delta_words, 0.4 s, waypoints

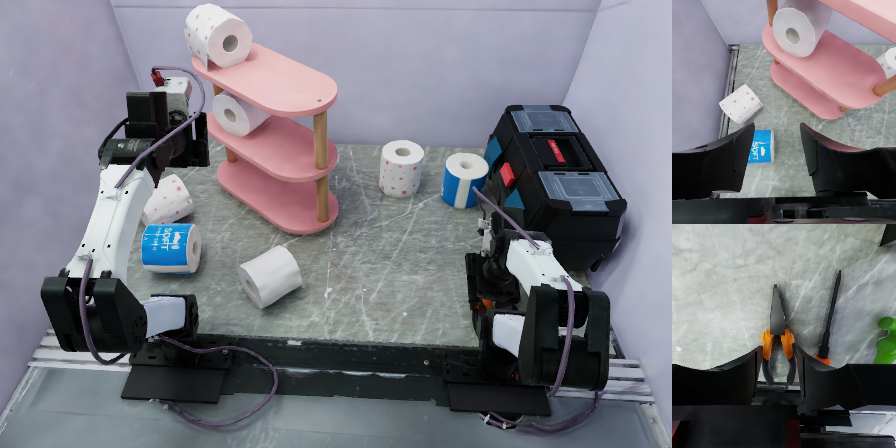R 316 858 653, 1 92 40, 100 1 -4, 46. L -293 584 818, 3 43 90, 100 0 -4, 63. Camera 884, 0 69 72, 100 0 0

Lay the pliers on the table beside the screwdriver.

R right 3 down 7 near 3 tipnear 1 cw 1 tipright 1 open 21 L right 0 open 1
